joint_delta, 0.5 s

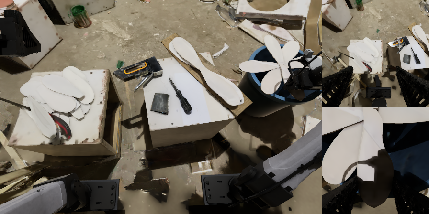R joints -45 136 105 -55 -8 -44, 349 -545 -12, 15 5 -99, -2 -100 -5, 67. L joints 13 76 98 -84 7 10, 274 274 307, 47 -1 -88, 1 -100 1, 94. Camera 43 7 545, 39 -3 -92, -4 -100 2

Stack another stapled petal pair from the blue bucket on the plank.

R495462564404499495496
